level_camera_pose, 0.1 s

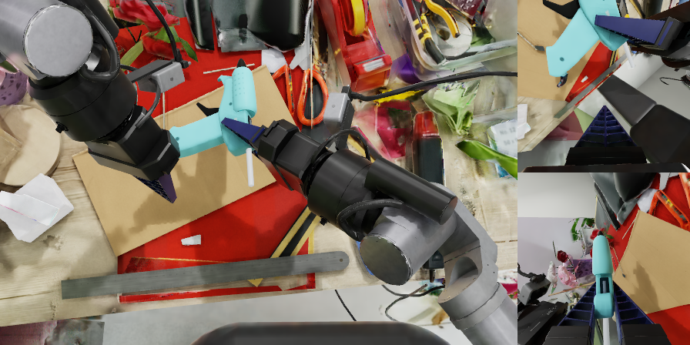R -34 887 207, -71 41 58, 32 91 -26, 26. L -108 831 109, 41 81 -43, 78 -55 -30, 0. Camera 1009, 0 99 16, 100 0 0
R491722302429541558532591474026 L473708277541581457578445470000

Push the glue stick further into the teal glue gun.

R491722302429541558532591474006 L481706276556576467580440495000
